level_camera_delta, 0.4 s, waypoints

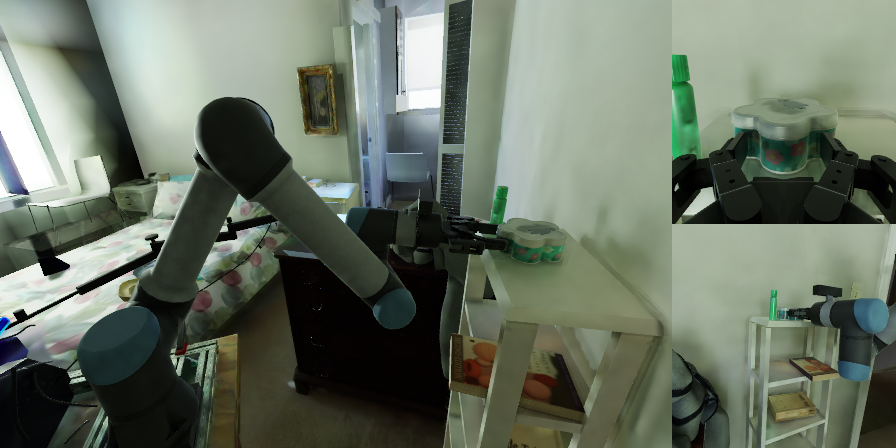R 294 279 556, 96 9 -25, -25 0 -97, 65. Camera 562, -3 37 93, 100 9 0

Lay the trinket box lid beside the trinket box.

R504477499500501500499
